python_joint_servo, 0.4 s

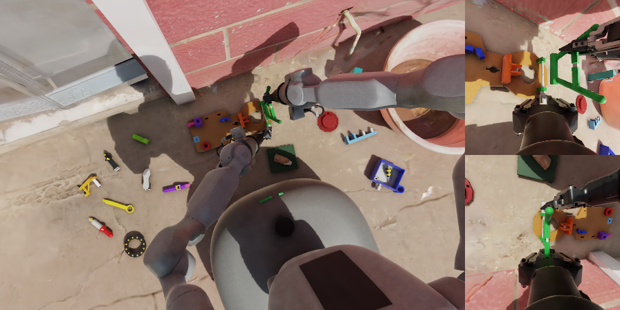R joints 18 67 -102 71 -35 9 -22, 531 -101 99, 25 20 -95, -2 98 20, 12. L joints 34 -72 38 -62 -95 21 -14, 425 -91 24, 26 -57 -78, -1 -81 59, 15. Camera 312 99 1142, 5 -2 -100, -32 -95 0
right.servo_j([0.310, 1.169, -1.783, 1.240, -0.619, 0.162, -0.376])
right.gripper.move(0.012)
left.servo_j([0.598, -1.256, 0.666, -1.087, -1.666, 0.374, -0.239])
left.gripper.move(0.015)

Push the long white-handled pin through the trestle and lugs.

right.gripper.move(0.000)
left.servo_j([0.628, -1.235, 0.671, -1.137, -1.662, 0.349, -0.258])
left.gripper.move(0.000)
